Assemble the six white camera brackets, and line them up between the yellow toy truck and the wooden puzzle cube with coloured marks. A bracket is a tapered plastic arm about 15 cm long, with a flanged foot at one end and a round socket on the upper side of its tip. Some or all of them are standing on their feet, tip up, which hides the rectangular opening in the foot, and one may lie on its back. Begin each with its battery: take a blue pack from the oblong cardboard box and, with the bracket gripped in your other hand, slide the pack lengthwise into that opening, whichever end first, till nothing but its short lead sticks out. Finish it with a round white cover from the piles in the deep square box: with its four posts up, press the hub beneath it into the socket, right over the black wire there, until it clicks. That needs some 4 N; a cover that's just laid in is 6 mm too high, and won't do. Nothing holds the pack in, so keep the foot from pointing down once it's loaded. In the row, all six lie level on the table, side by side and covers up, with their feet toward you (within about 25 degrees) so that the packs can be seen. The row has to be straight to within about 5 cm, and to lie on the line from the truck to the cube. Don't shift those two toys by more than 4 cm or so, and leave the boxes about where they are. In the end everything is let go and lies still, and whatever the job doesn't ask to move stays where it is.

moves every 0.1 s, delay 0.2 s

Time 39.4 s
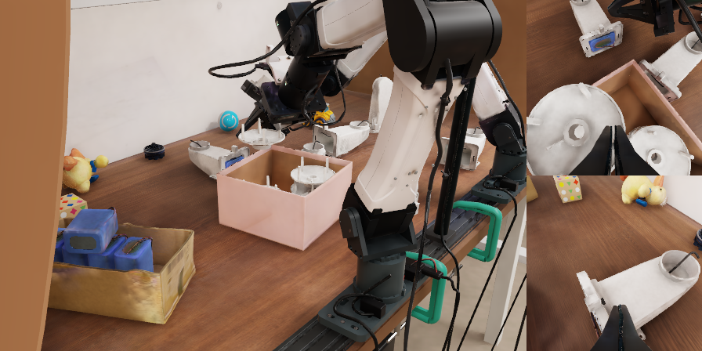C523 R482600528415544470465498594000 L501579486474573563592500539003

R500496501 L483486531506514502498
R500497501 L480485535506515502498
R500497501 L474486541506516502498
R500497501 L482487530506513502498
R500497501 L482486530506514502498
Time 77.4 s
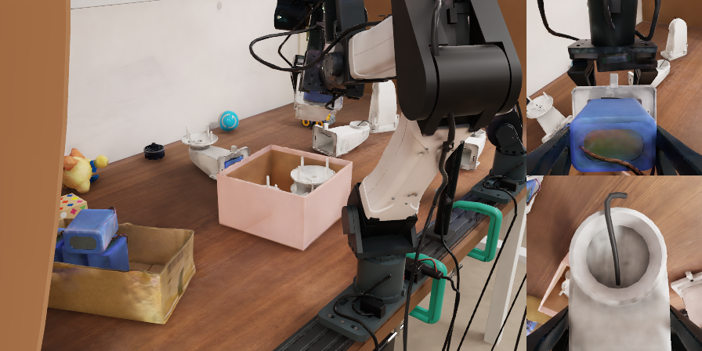C523 R523582515483594471598518501063 L525559492493528596599516502057

L499509507
L499508506
L499508506
L499509507
L499508506
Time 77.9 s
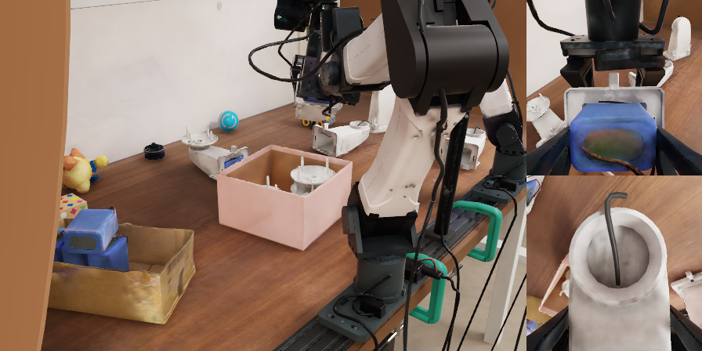C523 R523582515483594471598518501063 L525563496493528596599515503057

L499508506
L499508507
L499507505
L500505502
L500503500
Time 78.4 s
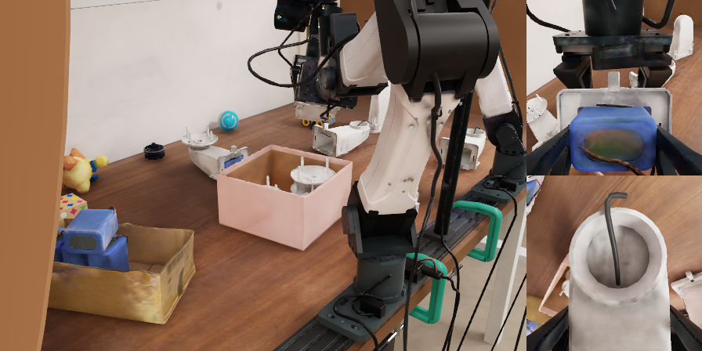C523 R523582515483594471598518501063 L524565499493528596599515503057

L500503500
L500502500
L500503500
L500503500
L500503500
L500502500
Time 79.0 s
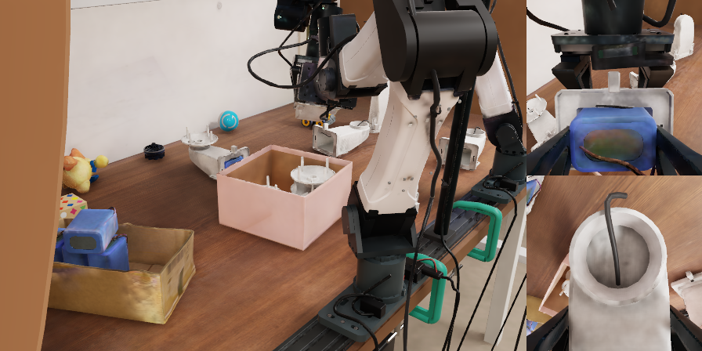C523 R523582515483594471598518501063 L524565499493528596599515503057

hold
hold
L500501500500500500514
L500501500500500500513
L500501500499500500511
